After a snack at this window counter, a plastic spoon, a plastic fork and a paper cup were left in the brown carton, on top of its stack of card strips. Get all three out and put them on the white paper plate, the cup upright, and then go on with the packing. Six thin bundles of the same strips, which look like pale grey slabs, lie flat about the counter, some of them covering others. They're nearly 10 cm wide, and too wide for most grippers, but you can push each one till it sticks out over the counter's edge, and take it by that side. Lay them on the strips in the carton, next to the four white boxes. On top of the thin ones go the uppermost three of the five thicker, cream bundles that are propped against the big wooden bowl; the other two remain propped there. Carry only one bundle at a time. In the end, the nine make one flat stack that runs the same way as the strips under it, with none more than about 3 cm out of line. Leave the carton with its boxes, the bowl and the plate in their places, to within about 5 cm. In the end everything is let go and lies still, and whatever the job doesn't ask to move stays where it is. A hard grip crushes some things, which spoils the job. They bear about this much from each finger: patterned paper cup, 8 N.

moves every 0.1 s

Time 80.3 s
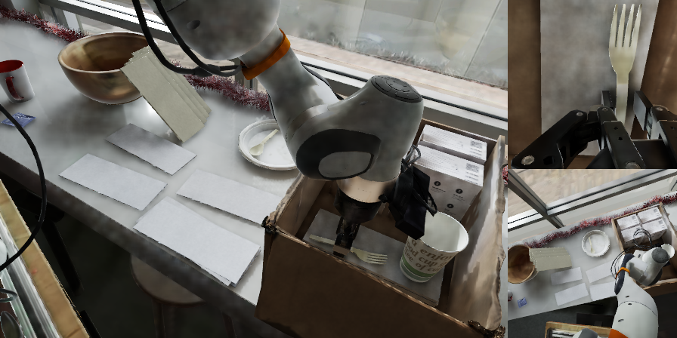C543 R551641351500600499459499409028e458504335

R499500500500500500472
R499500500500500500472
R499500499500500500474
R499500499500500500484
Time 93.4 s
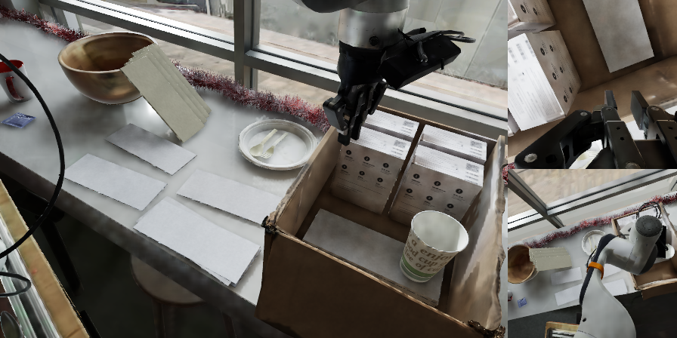C543 R549591373505600497424502435022e439483340

R515490460497471501500
R519498462498475501500
R524506464498479501500
R529512468499483501500
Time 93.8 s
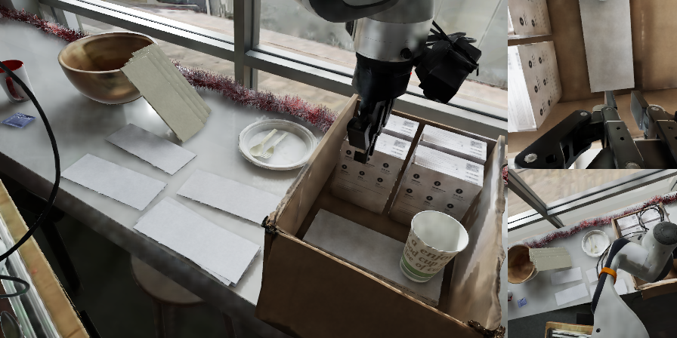C543 R553590360506600496442500419022e440483336

R535521474499488501500
R541529479500492501500
R543534482500494501500
R538530487500496500500
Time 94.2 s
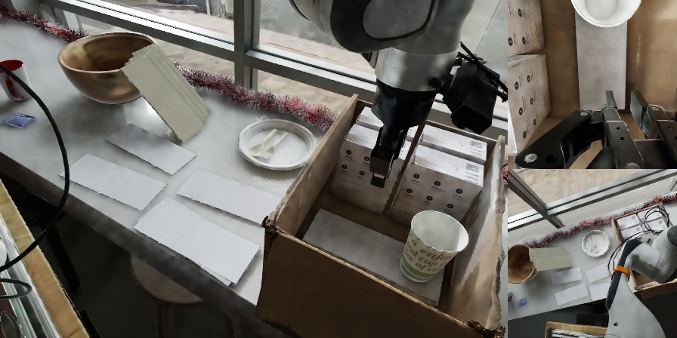C543 R559597353505600496448499414022e446488334

R536527489
R534523491
R533520492
R530518492
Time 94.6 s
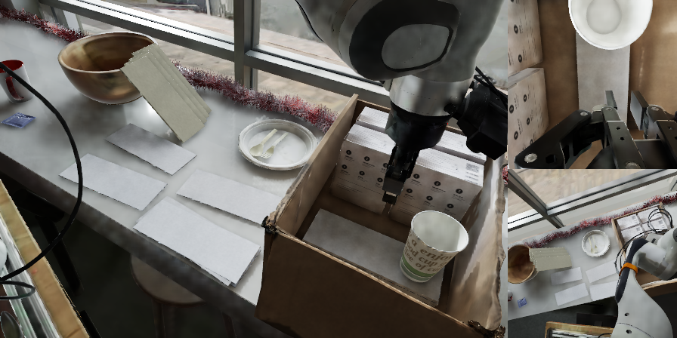C543 R565603350505600496449500414022e451494333

R527516492
R525514493
R523513494
R521512494
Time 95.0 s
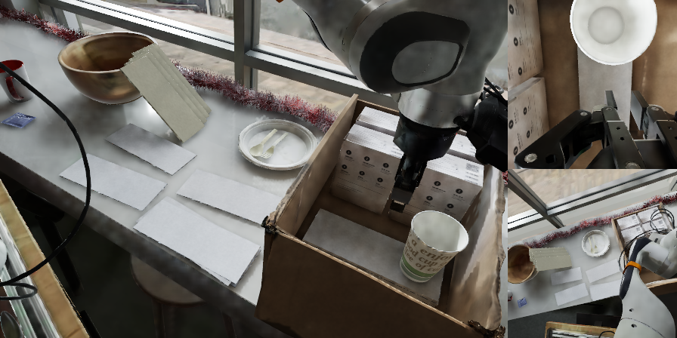C543 R568605349506600497449500414022e454497333

R520512494
R520512493
R518511494
R516509495
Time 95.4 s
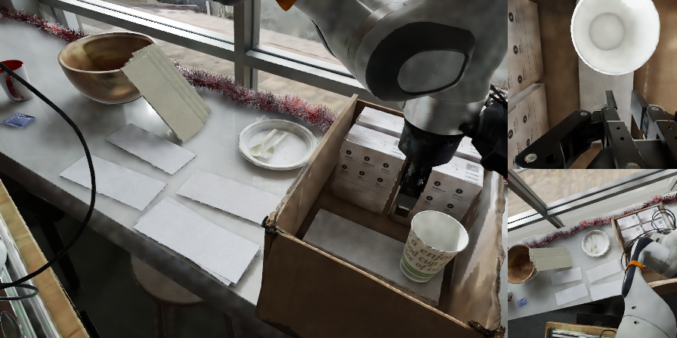C543 R570607348506600497449500414022e455499332

R513507496
R512506497
R512505497
R511504497
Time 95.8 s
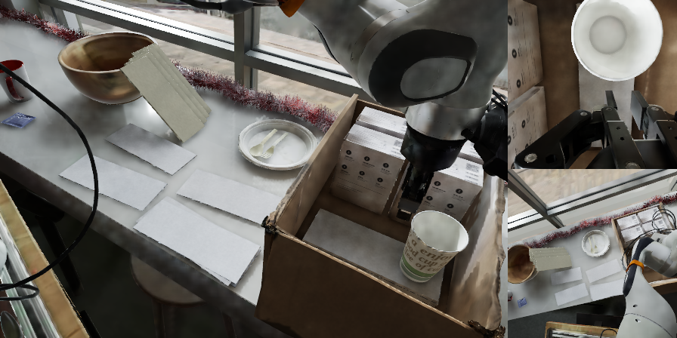C543 R571609347506600497450500414022e457501332

R509501498
R506498500
R503495501
R501495502
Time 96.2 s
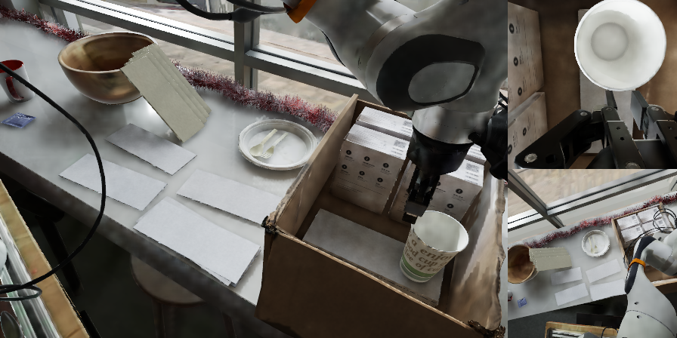C543 R574609347506600496450500413022e458504333

R499497501
R498499500
R498500499
R498500499
R498500499
R498500500
R498500500
R498500500
R498500500
R498500500
R498500500
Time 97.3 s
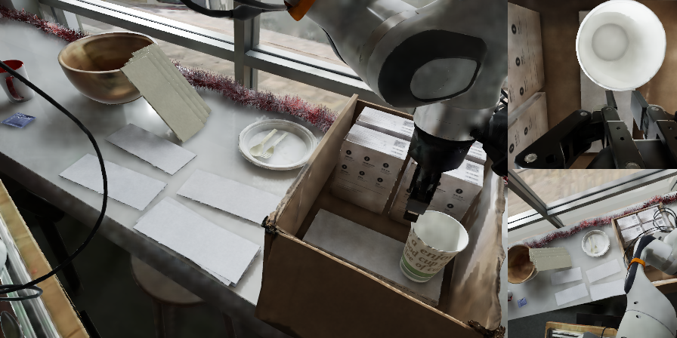C543 R574609347506600496450499413022e458504333

R499511500500500500540
R499521500500500500540
R503529499500500500540
R508534497500500499540
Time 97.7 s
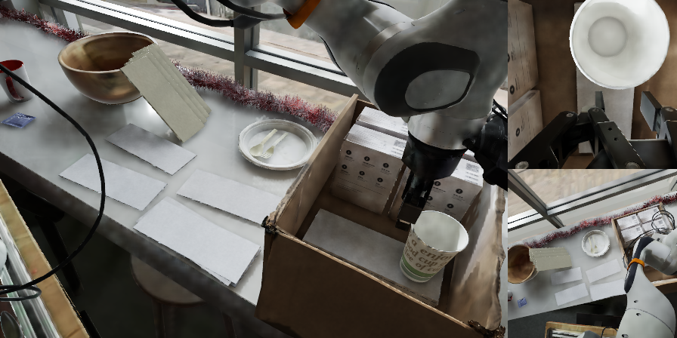C543 R572614347503600496450498413046e459505333

R518527494501500498540
R526518491501500497538
R533508490501500497529
R533503490501499497521
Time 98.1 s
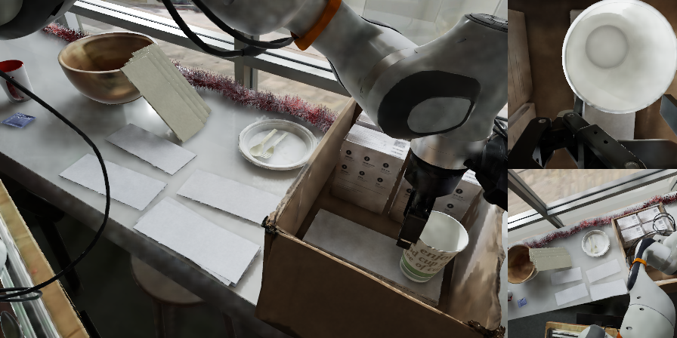C543 R575619344504600496450498414080e461510332

R528502492501499498512
R524502493
R521503494
R519503495
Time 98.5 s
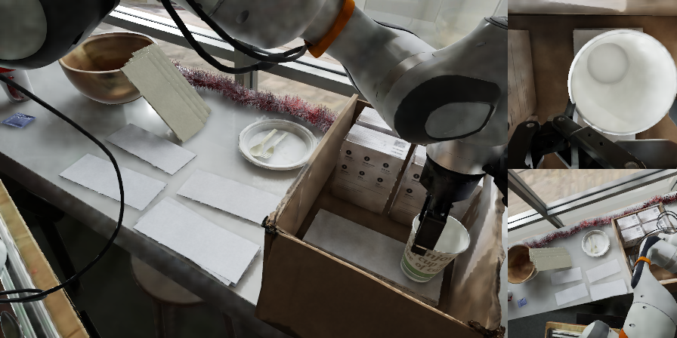C543 R580619342505600496450499414088e464515332

R518503495
R517503495
R517503495
R515502496
